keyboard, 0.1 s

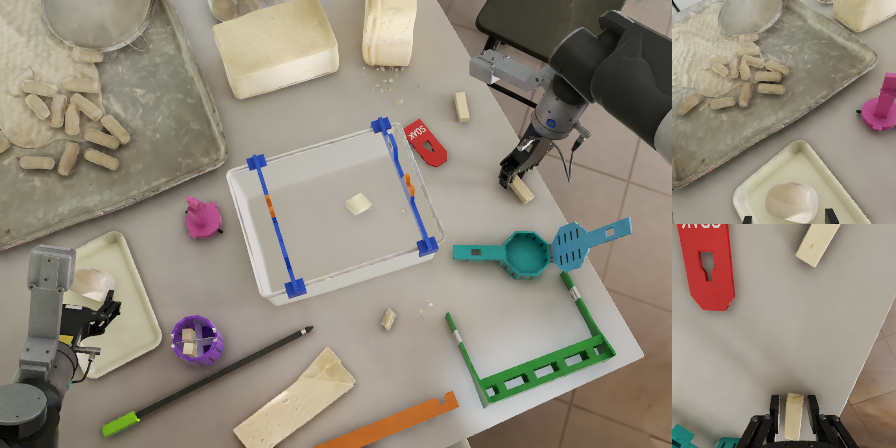R 276 950 409, -10 98 -16, 81 17 56, 25. L -348 887 204, -12 72 69, 97 22 -7, 70. Camera 968, 0 94 33, 100 0 0

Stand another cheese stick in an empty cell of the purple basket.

-
